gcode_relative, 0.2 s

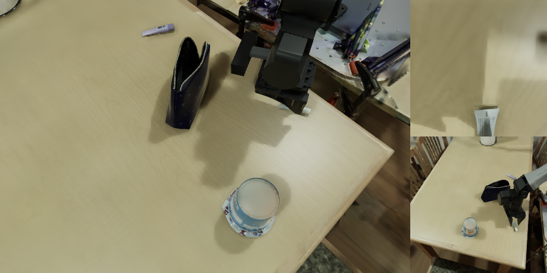R 294 209 43, -2 9 -100, -88 -47 -2, 42. Camera 656 320 542, -28 -34 -90, -75 66 -2

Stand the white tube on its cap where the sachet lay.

G91 G1 X-0.3 Y0.6 Z-5.7 A0.1 B-0.2 C0.0 S42.1
